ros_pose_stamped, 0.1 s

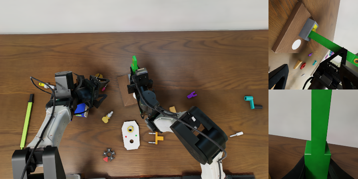R 452 28 168, 97 25 0, 25 -97 0, 24. L 375 149 149, 46 -70 -54, 58 -22 79, 70. Camera 50 42 932, 38 -1 -93, -3 -100 0
right_pose: {position: {x: 0.4520, y: 0.0280, z: 0.1678}, orientation: {x: -0.703, y: -0.087, z: -0.701, w: 0.089}}
right_gripper: {position: 0.0238}
left_pose: {position: {x: 0.3751, y: 0.1488, z: 0.1491}, orientation: {x: 0.779, y: 0.402, z: 0.051, w: 0.478}}
left_gripper: {position: 0.0704}

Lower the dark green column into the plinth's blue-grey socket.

right_pose: {position: {x: 0.4522, y: 0.0268, z: 0.1636}, orientation: {x: -0.703, y: -0.087, z: -0.700, w: 0.086}}
right_gripper: {position: 0.0000}
left_pose: {position: {x: 0.3751, y: 0.1486, z: 0.1490}, orientation: {x: 0.779, y: 0.403, z: 0.051, w: 0.478}}
left_gripper: {position: 0.0698}
